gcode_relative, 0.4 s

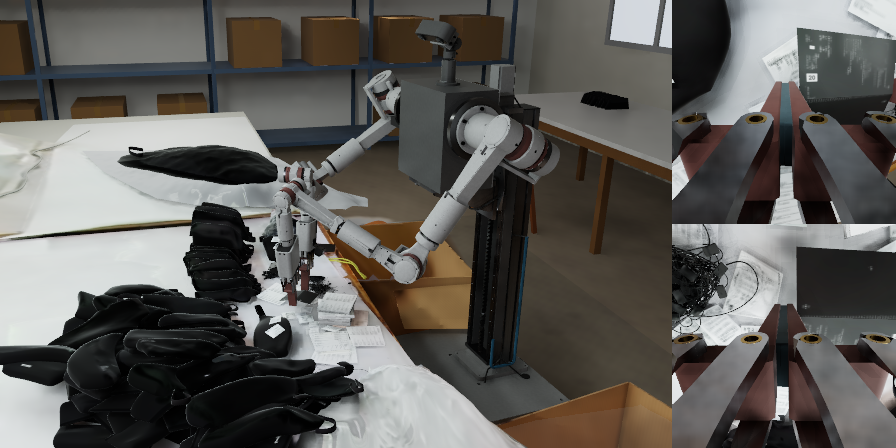R 426 -2 55, 10 16 -98, 54 82 19, 0. L 490 89 62, -12 -19 -97, -53 -82 23, 0. Camera 946 1676 884, -32 -88 -34, -94 34 0

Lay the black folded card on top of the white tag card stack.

T1 G91 G1 X-8.7 Y7.4 Z22.4
T2 G91 G1 X-8.4 Y7.2 Z21.2
